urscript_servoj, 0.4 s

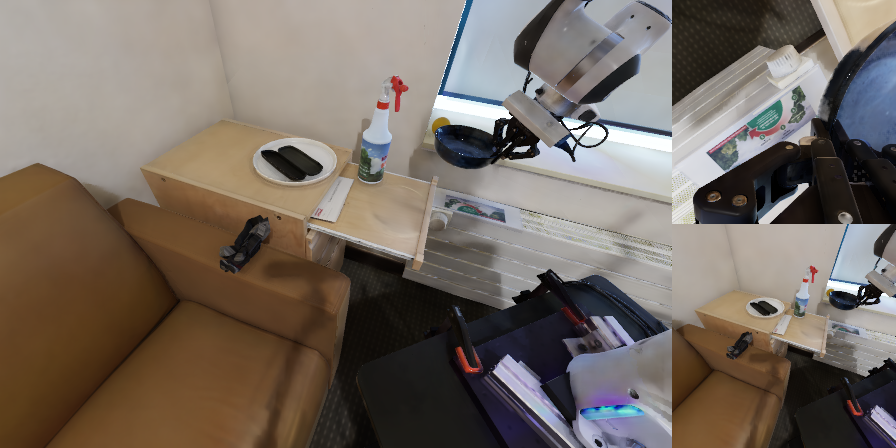R joints -21 19 -1 -134 47 164 6, 512 -221 126, 32 9 -94, 91 25 33, 8. Camera 66 415 488, 65 -28 -71, -34 -94 6
servoj([-0.3733, 0.3374, -0.0180, -2.3431, 0.8119, 2.8560, 0.1090])
rq_move(233)

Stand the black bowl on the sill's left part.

servoj([-0.3630, 0.4391, -0.0883, -2.1611, 0.7254, 2.7742, 0.2176])
rq_move(255)
